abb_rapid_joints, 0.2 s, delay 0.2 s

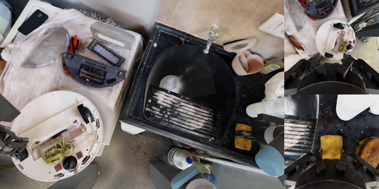R joints -239 -94 139 -135 -90 -45, 294 -534 197, 0 1 -100, -24 -97 -1, 58. L joints -204 -116 115 -89 -90 18, 333 305 435, -1 1 -100, -67 -74 0, 85. Camera 311 17 935, 23 -12 -97, -3 -99 12
T_ROB_R: MoveAbsJ [-239.0,-94.0,138.9,-134.7,-90.0,-45.3], vmax, fine, tool0;
T_ROB_R: g_MoveTo 57.8;
T_ROB_L: MoveAbsJ [-204.2,-115.8,115.3,-88.9,-89.7,18.3], vmax, fine, tool0;
T_ROB_L: g_MoveTo 85.0;

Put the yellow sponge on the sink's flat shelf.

T_ROB_R: MoveAbsJ [-239.7,-94.2,139.2,-134.8,-90.0,-44.5], vmax, fine, tool0;
T_ROB_R: g_MoveTo 17.7;
